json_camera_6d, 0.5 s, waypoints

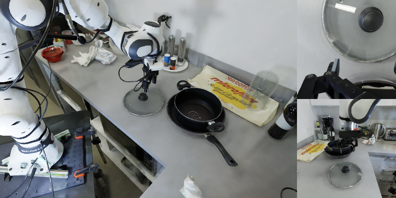R 10 -59 963, -2 73 69, 47 -60 65, 88. Camera 779, 0 -72 -70
{"arm": {"position": [0.010, -0.059, 0.963], "rotation": [-0.883, -0.338, 0.326, 0.469, -0.599, 0.648], "gripper": 0.088}}

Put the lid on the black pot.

{"arm": {"position": [-0.033, -0.078, 1.011], "rotation": [-0.878, -0.339, 0.339, 0.479, -0.612, 0.630], "gripper": 0.088}}
